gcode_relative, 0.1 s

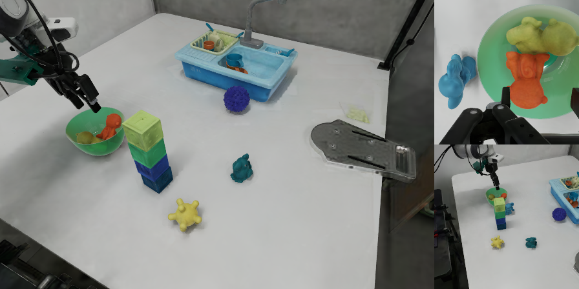R 552 153 136, 12 -20 -97, 3 98 -19, 63. Camera 214 -369 556, 63 29 -72, 43 -90 1

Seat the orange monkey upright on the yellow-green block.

G91 G1 X0.8 Y0.2 Z-3.8 A-0.1 B-0.1 C0.1 S64.1
